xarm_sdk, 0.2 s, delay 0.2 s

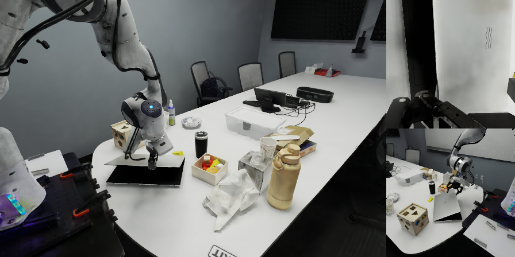R 473 47 108, 18 41 -89, 65 63 43, 87. Camera 128 -653 639, 56 70 -44, 77 -63 -1
arm.set_servo_cartesian([473.1, 46.7, 107.7, 154.4, -8.6, 138.5])
arm.set_gripper_position(846)

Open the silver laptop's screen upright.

arm.set_servo_cartesian([516.1, 100.3, 183.2, 156.6, -6.2, 137.1])
